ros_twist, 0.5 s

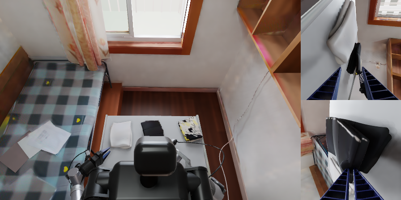R 357 -62 86, 68 29 -67, -61 -27 -74, 10. L 297 294 84, 77 -56 -31, 30 -11 95, 46. Camera -118 -3 1355, 56 -1 -83, -1 -100 1

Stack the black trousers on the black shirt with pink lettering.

right_twist: {linear: {x: -0.007, y: -0.003, z: -0.019}, angular: {x: 0.01, y: 0.00, z: -0.01}}
right_gripper: {position: 0.032}
left_twist: {linear: {x: 0.000, y: 0.000, z: 0.000}, angular: {x: 0.00, y: 0.00, z: 0.00}}
left_gripper: {position: 0.045}
